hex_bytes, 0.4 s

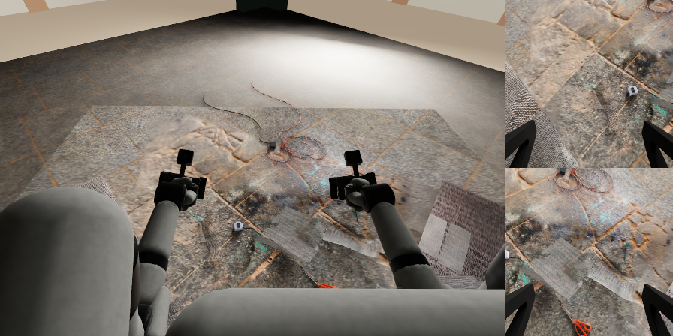R 321 618 535, 9 65 75, 98 -17 3, 89. L -208 621 531, -10 67 74, 98 18 -3, 89. Base. Camera 1326, 1 72 70, 100 -2 0

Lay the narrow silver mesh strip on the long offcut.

80080080080080080002980080080080080080002E900803800
